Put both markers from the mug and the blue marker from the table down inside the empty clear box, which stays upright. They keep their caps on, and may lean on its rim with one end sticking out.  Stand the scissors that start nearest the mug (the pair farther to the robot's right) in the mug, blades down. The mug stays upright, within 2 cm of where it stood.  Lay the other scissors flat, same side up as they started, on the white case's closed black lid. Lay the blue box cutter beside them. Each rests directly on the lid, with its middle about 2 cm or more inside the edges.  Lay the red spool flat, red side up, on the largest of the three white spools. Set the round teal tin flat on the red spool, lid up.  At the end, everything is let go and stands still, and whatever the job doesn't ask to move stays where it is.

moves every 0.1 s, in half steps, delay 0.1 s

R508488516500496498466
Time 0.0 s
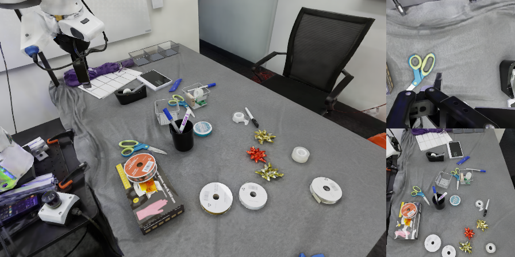C542 R410581401480595522467472590088e319477341

R517476530500494496466
R531480557502488492469
R544490577502484490479
R550502587502482492489
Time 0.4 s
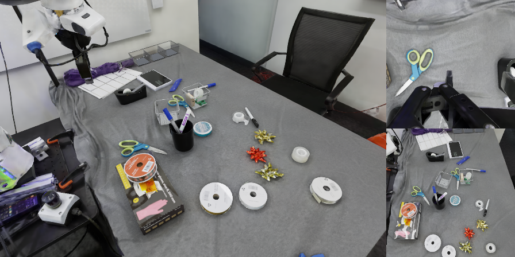C542 R412579404483596522463473589061e321477341

R552520591502480494500
R556530593502480494500
R558536594502480494500
R546526571500484496500
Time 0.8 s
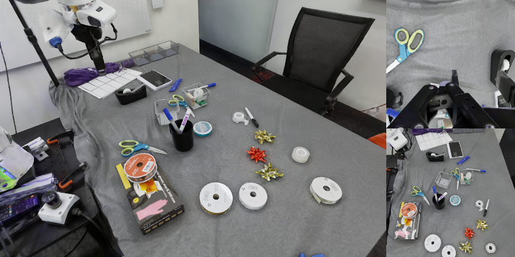C542 R418581416487597522454474585054e329474346

R546528571500484496500
R548528575502484494500
R552532585504482494500
R540526567502486496500
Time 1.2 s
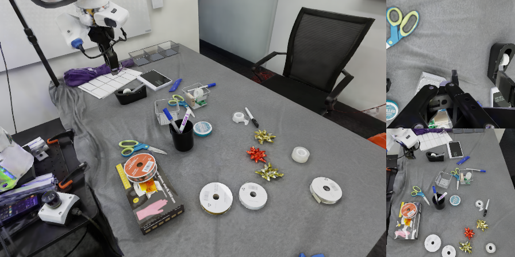C542 R423585426489597521447476581054e338473353

R542532569502486496500
R548534575502484494500
R552538585504482492500
R542530569502486494500
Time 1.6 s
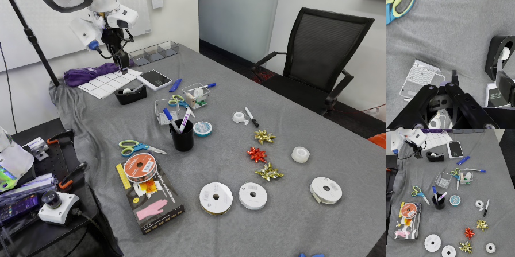C542 R428590434491597521440477577054e345472360

R542536571502484494500
R546538575502484494500
R552542585504482492500
R542534569504486494500
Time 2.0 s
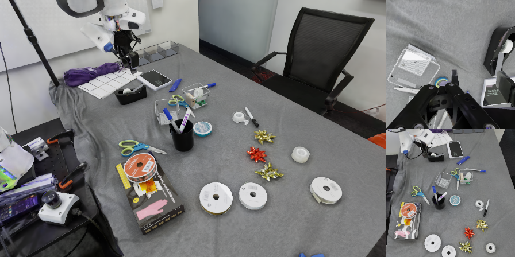C542 R433595443493597521434480572054e352474368

R542538573502484494500
R546542575502484494500
R550544585504482492500
R542536569504486494500
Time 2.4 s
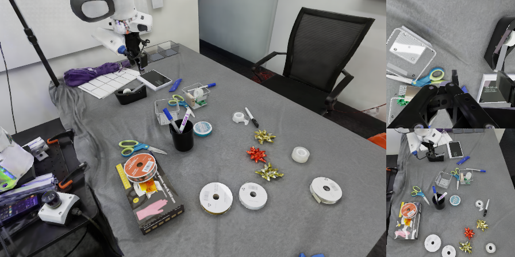C542 R438600452495598522428482567054e359476376

R544542571504486494500
R546544575504484492500
R552548585504482490500
R540538569504486494500
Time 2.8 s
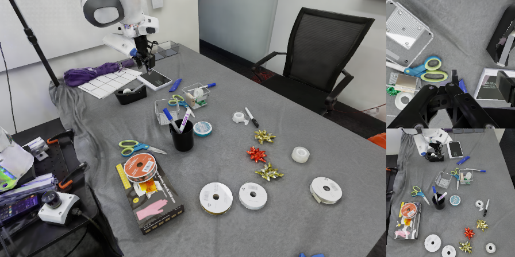C542 R442606460498597523422484561054e365480383

R542544573504486494500
R546546577504484492500
R552550585504482490500
R540540569504486492500
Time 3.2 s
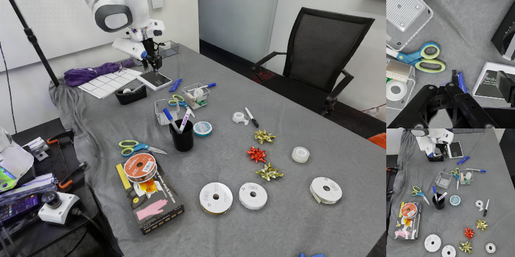C542 R447611469500597523417487555054e370484390

R542546571504486492500
R544550573504484492500
R550554583504482490500
R542542567504486492500
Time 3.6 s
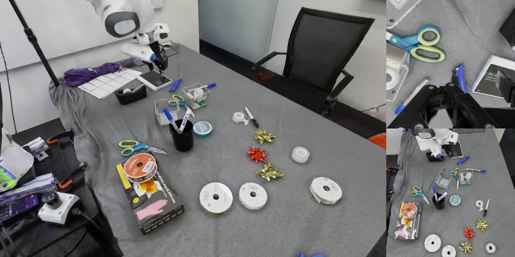C542 R451618477502597524413490548054e376490397

R544548569504486492500
R546554571504484490500
R550560579504482488500
R542548565504486492500
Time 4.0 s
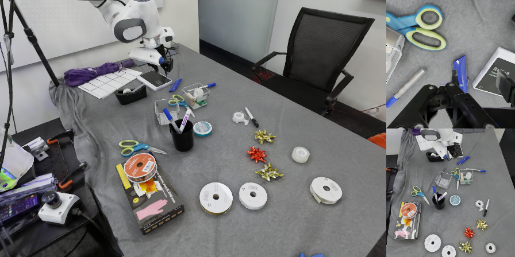C542 R455624485504597526410493542054e380497403

R542552563502484492500
R542552559502484490500
R542550559502484490500
R541548555502486490500
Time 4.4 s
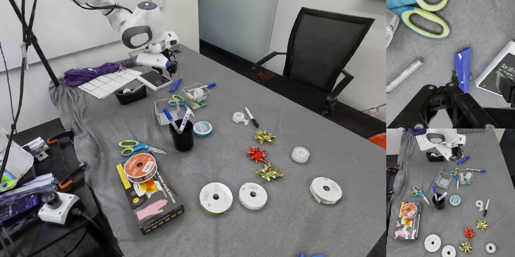C542 R459631492506596527407495536054e384505408

R535538545502488492500
R531534537502490494500
R527528531502492494500
R523524527502494494500
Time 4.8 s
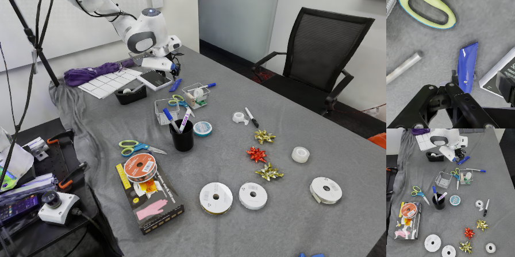C542 R461637497507596528405497532054e387511411

R521524525502494494500
R519522523502494496500
R519522521502494496500
R521522521502494496500
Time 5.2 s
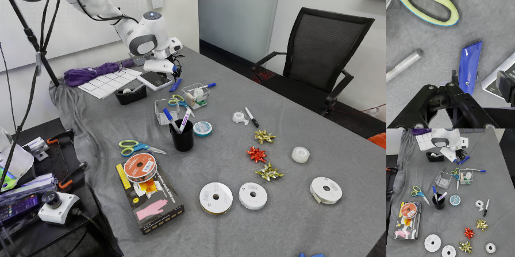C542 R462640498507596528405498530054e388514412

R520518519502494496500
R520512517502496496500
R518508514
R516504512
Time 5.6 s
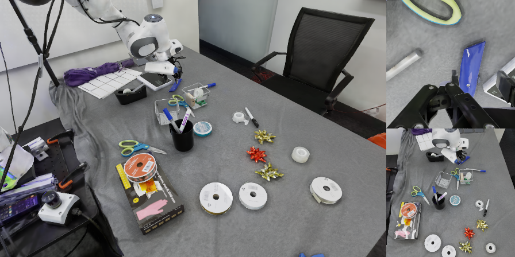C542 R463642499508596528404499529054e389516413

R516502512
R516502512
R514502510
R510504506
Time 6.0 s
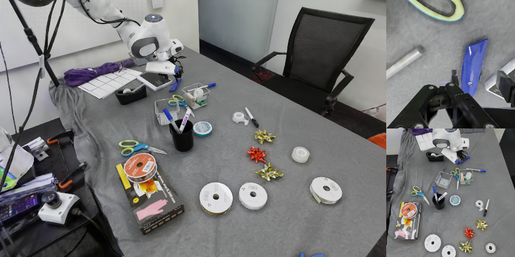C542 R464642500508595529404500529054e389516413

R504504504
hold
hold
hold
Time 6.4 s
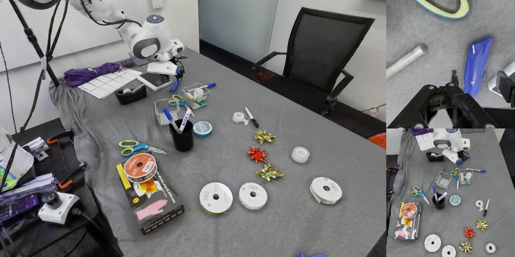C542 R465643501509595529404500528054e390518414

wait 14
R496512504
R494524510
R494526512
R494534514
R498536516
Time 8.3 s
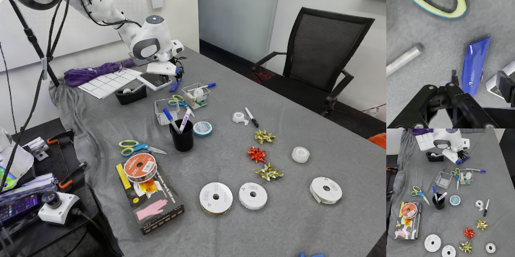C542 R464644501508595529404500528054e390518414

R502536516
R506530516
R508530518
R510528518
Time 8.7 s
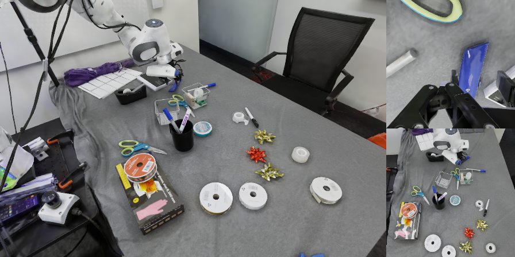C542 R463647502508595529404500527054e390520415

R510530518
R508530518
R508526518
R508520516
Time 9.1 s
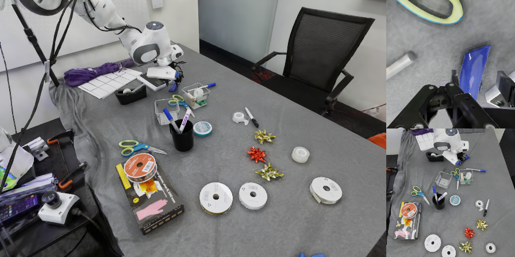C542 R463650502508595529404500527054e391522416

R508514516
R508512516
R508510514
R508512514
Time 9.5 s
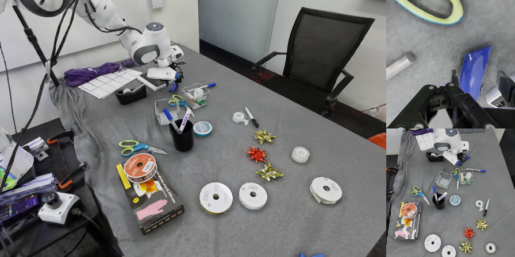C542 R463651502508595529404500527054e391523416

R506512512
R506510508
R504506506
hold
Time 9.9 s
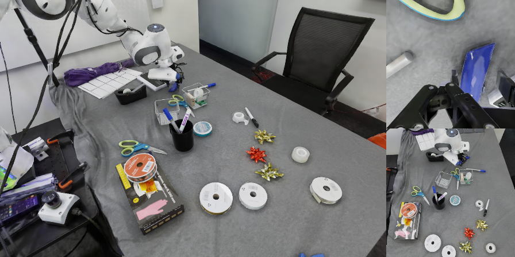C542 R464652504508595529404500528054e391525417

hold
R500496498
R498496498
R498498496
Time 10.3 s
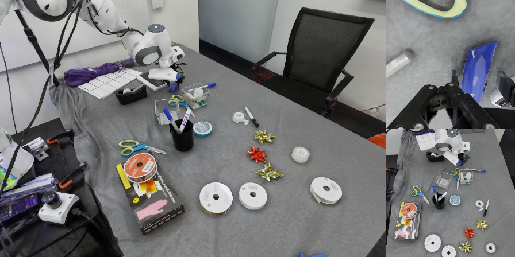C542 R464652504509595529404500528054e392526417

R498498496
R498498496
R498498496
R498498496
R498498496
R498498496
R498498496
R498498496
R498498496
R498498496
R498498496
R498498496500500500460
R498498496500500500460
R498496496500500500460
R498496498500500500460
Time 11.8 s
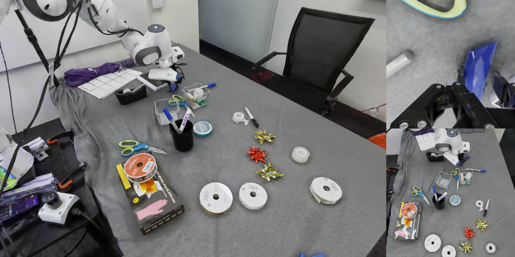C542 R464653504509595529404500528036e392526417

R498496498500500500469
R500496500500500500469
R500474500500498500469
R500454502
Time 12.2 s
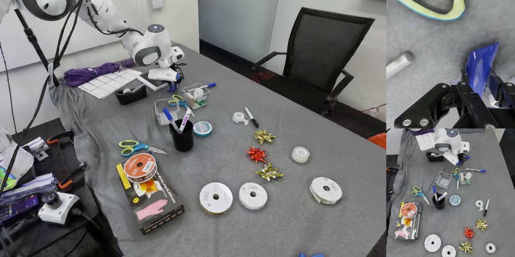C542 R464652504509595529404500528032e391525417

R496426506500482500490
R490406508500470502490
R474396517498458504490
R463392525498450504490
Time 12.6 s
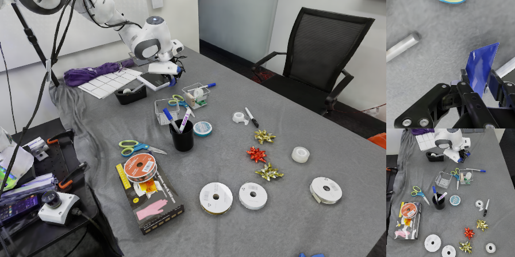C542 R464643506508595530402502521032e390520415

R447406539500446504490
R437420552500446504490
R430448562500446504490
R430466570500448504490
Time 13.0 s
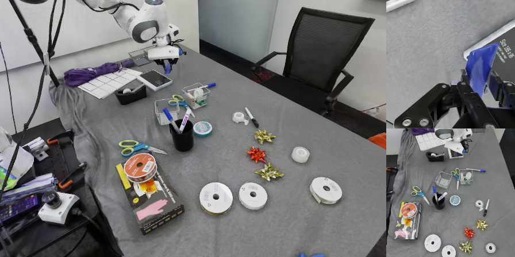C542 R457628511500595531400501497032e389513411

R450484559500460504490
R454500563500460502490
R456514569500458502490
R464520565500464502490
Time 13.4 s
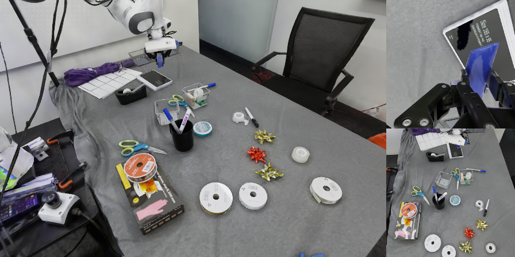C542 R447624518493595529403501476032e388513412

R462538573502462502490
R462552577502460502490
R470550567502464502490
R476562565502464502490
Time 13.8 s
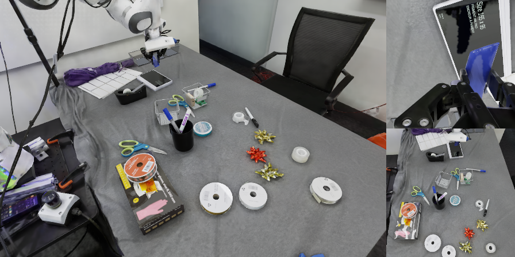C542 R439627525488595527409500459032e388517415

R482568558502464502490
R489564552502466502490
R495564544502472504490
R501558538502478504490
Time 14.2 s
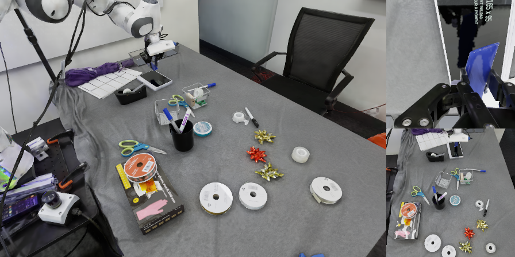C542 R435635530484596525416500445032e389526419

R503552532502482502490
R505544530504484502490
R503538528504488502490
R503532524502492502490
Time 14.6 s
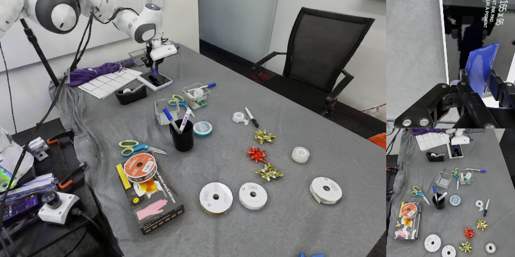C542 R434642532482596523420500440032e390533421

R503530522502494502490
R501528522502494502490
R501528520502494502490
R501524520502496502490
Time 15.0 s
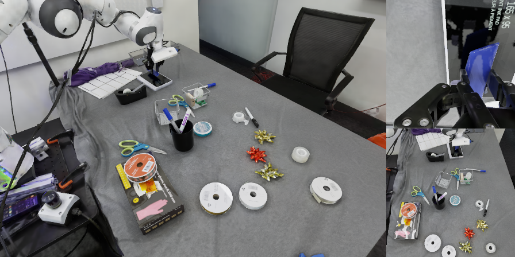C542 R434645532482596523421500439032e390535422

R501520520
R503514520
R503512520
R503510520
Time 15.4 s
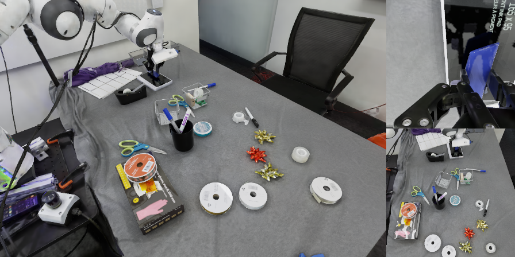C542 R434646532482596523421500439032e390537422

R502512518
R503508520
R509498520
R514492518
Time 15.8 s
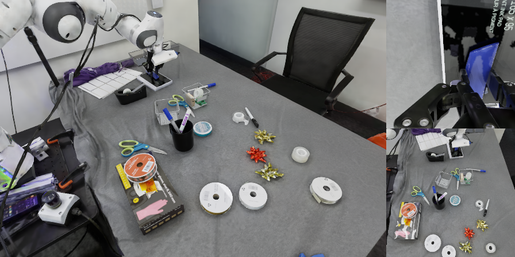C542 R433649532480596522422498437032e390539423

R514492514
R514492514
R512492512
R510492508
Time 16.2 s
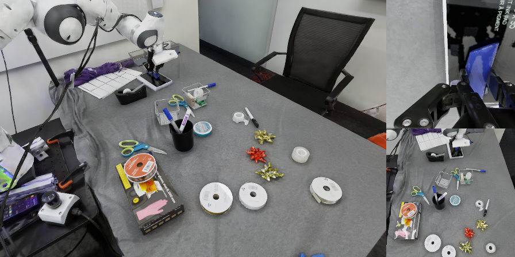C542 R434648534481595523422499437032e390541424

R506492506
R502492504
R500492502
R500492500
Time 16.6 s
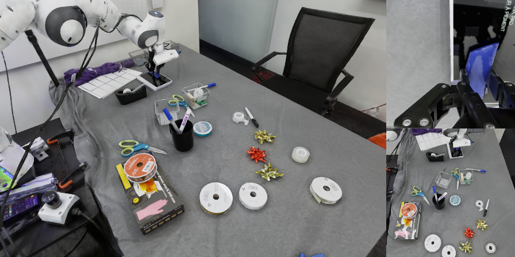C542 R435648534481595524422500437032e390542424

R498492500
R498494500
R496494498
R496496498
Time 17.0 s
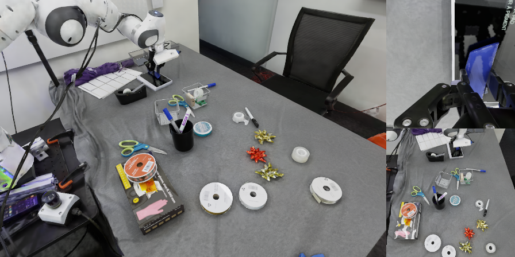C542 R435648535481595524422500437032e390542424

R498496498
R498496496
R498496496
R498496496500498502514
R498496496500498500514
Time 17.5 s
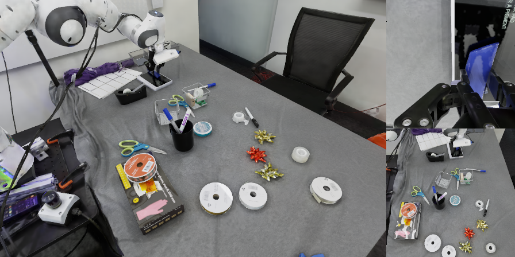C542 R435648535481595524422500437032e390542424

R500496496500500500514
R500496496500500500508
R502480492
R502462488
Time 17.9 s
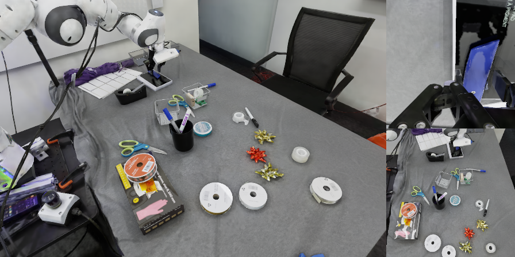C542 R435647535481595524422501437045e390541424

R515434468490502496500
R523414447484504492500
R536422423478504487500
R542442407474506483500
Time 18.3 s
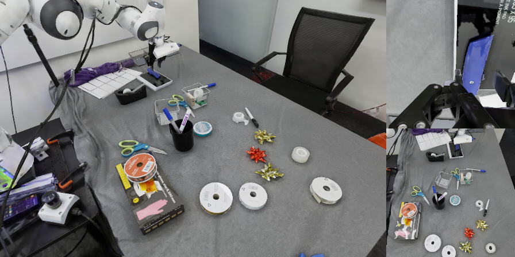C542 R437638533482596522423500437046e389535422

R545464397472508481500
R547486395472508481500
R545498395472508481500
R545502397473508479500
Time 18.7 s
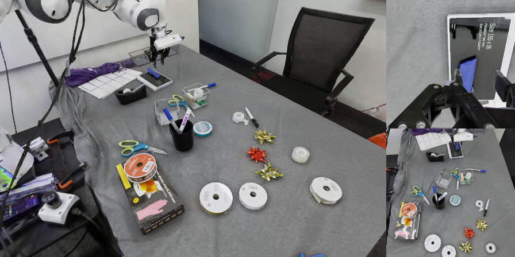C542 R445630521489599512422499438046e389525419

R545506399475506479500
R545506399475506479500
R545508401475506479500
R545512403475506479500
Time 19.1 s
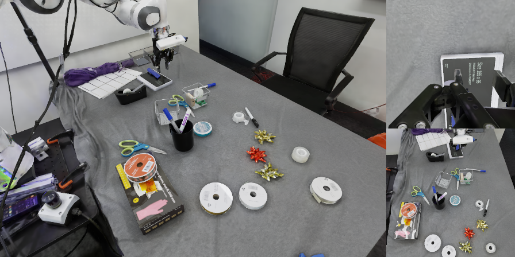C542 R452631507497600501420498440046e388520417

R544518405475506479500
R542522407475506479500
R540530415477506479500
R536534427478506481500
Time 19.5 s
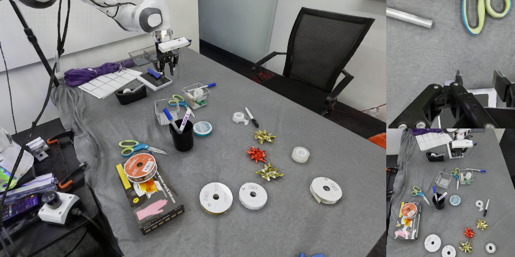C542 R460633494504599490419498442046e387518416

R530534441482504482500
R525532455486504484500
R521528469490502486500
R516530482492502486500
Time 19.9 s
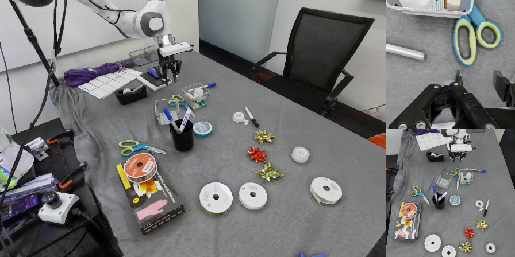C542 R464637484509598480418496444046e387518416

R516534490494502486500
R514536496496500488500
R514538500496500488500
R516540500496500488500
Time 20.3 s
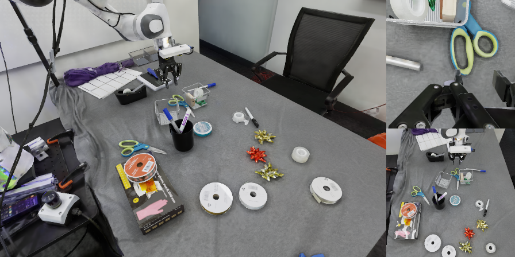C542 R464639481511597477417496444046e387518417

R516540502498500488500
R518538504498500488500
R516532506498500488500
R516526506500500490500
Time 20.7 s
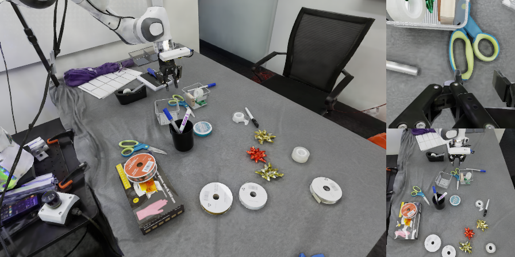C542 R465641479512596475417496445046e387520417

R516522510500500490500
R516520510500500490500
R516520510500500490500
R514520512500500490500
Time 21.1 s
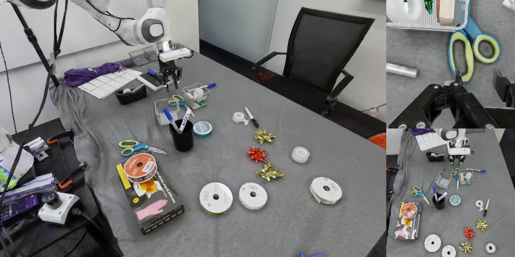C542 R465642479512596475417496445046e387520418

R512518510500500492500
R508514508
R508506506
R508500504
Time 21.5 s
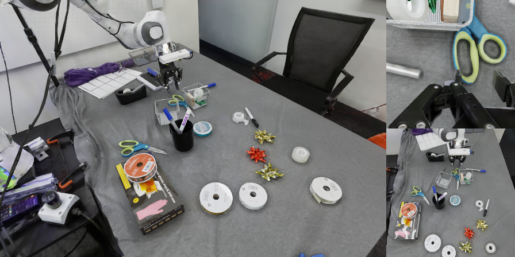C542 R466645480516596475417499445046e387522419

R506496504
R502496502
hold
hold
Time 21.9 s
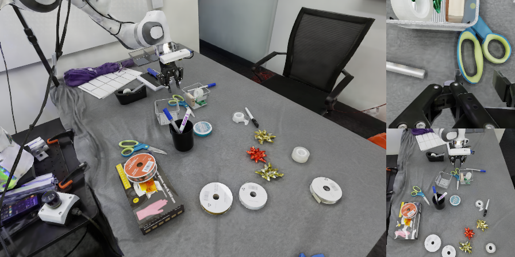C542 R467644481517596475417500445046e387522419

R496500496
R496500496
R496500496
R496500498
R496500498
R496500498
R496500498
R496500498
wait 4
R502512500500500500511
R504522498500500500511
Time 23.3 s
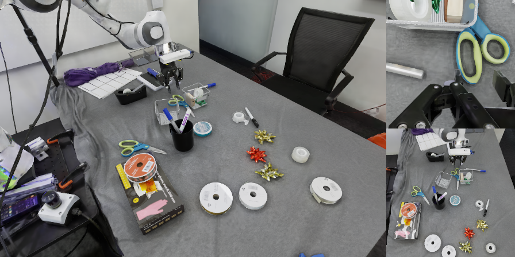C542 R467645480516595475417500445047e387522419

R506530498500500500507
R508528500
R512526502
R514522506
